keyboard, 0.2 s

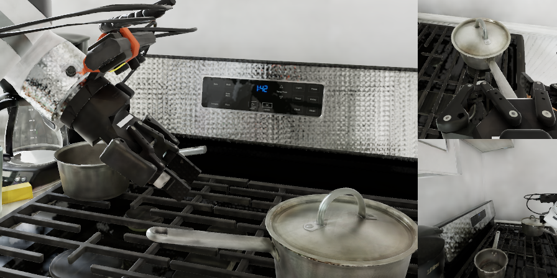R -28 232 574, 78 61 -15, -18 -2 -98, 57. Camera 432, 0 29 96, 100 0 0

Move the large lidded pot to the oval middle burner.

> d11 f5 s4 q6 l3 x1
